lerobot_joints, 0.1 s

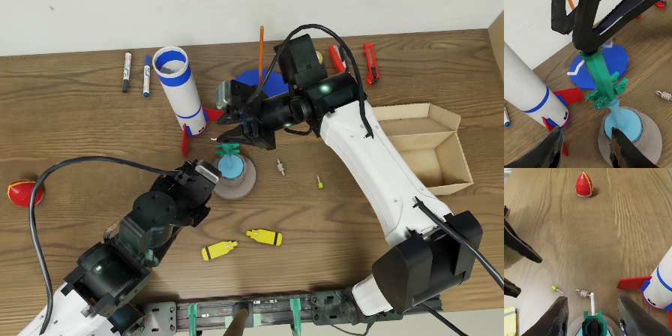R joints 20 98 91 -52 -55 -55, 332 13 282, -1 87 -50, 100 0 -1, 31. L joints -45 51 40 -13 -16 14, 267 62 251, 82 -40 -42, -55 -76 -35, 27. Camera 54 -25 835, 34 -2 -94, -7 -100 0
{"right_j1.pos": 20.0, "right_j2.pos": 98.3, "right_j3.pos": 91.1, "right_j4.pos": -51.7, "right_j5.pos": -54.8, "right_j6.pos": -54.9, "right_grip.pos": 32, "left_j1.pos": -44.6, "left_j2.pos": 51.2, "left_j3.pos": 39.5, "left_j4.pos": -13.3, "left_j5.pos": -15.5, "left_j6.pos": 14.3, "left_grip.pos": 28}

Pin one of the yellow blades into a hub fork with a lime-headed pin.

{"right_j1.pos": 20.1, "right_j2.pos": 98.5, "right_j3.pos": 91.7, "right_j4.pos": -52.2, "right_j5.pos": -54.3, "right_j6.pos": -55.0, "right_grip.pos": 32, "left_j1.pos": -44.6, "left_j2.pos": 51.2, "left_j3.pos": 39.5, "left_j4.pos": -13.3, "left_j5.pos": -15.5, "left_j6.pos": 14.3, "left_grip.pos": 29}
